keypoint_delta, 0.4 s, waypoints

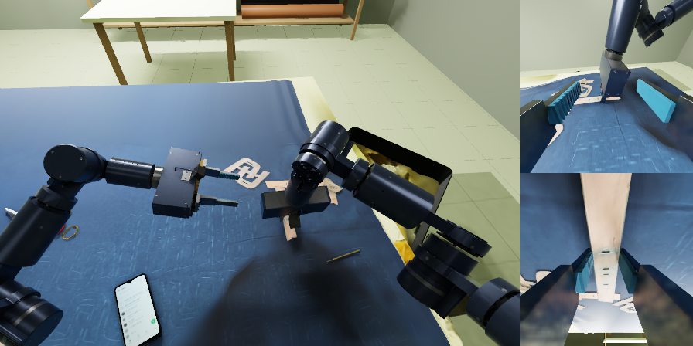R 83 625 380, -3 97 26, -99 1 -14, 28. L -60 462 354, 97 25 1, 1 1 -100, 71. Base. Head 0 49. Camera 652, 0 75 66, 100 -1 0

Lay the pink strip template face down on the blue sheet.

R500503501495500499507500500 L500500500500500504500500495 B500500500
